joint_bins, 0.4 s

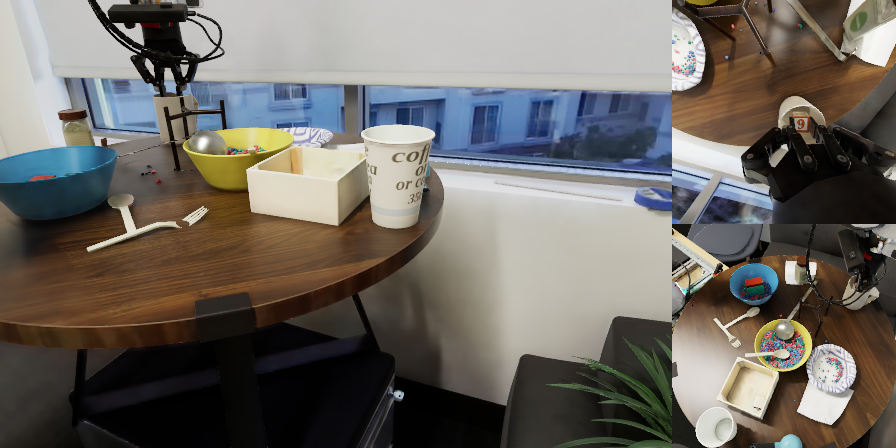R joints 39 43 -5 -63 3 105 -11, 606 445 95, -1 -1 -100, -72 69 0, 29. Camera 153 -481 245, 64 64 -42, 70 -72 -2

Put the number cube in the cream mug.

128 129 128 124 128 133 128 0
